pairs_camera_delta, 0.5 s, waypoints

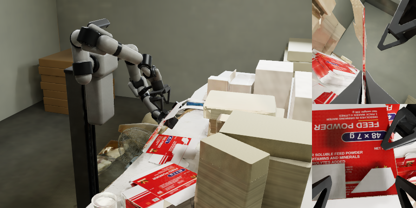R 40 7 1776, 30 90 31, 37 -41 83, 85. L 64 69 1851, 0 -16 -99, -81 -58 10, 3. Camera 841, 0 -94 -34

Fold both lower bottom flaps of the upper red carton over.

R: position x=-7 y=-2 z=-14 rotation rx=-0.2 ry=+0.2 rz=+0.1 grip=+2 | L: position x=+11 y=+7 z=+14 rotation rx=+4.9 ry=-4.7 rz=+8.8 grip=-3
